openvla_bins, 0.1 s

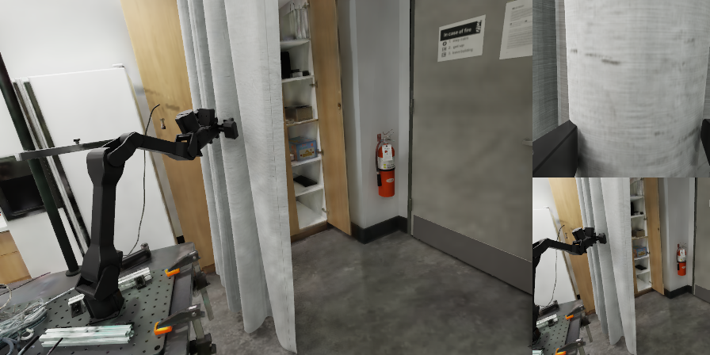R -159 -220 1044, 42 -57 70, 90 18 -40, 55. Camera 470, -16 -94 -31

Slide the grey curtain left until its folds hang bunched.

121 120 144 128 125 125 148
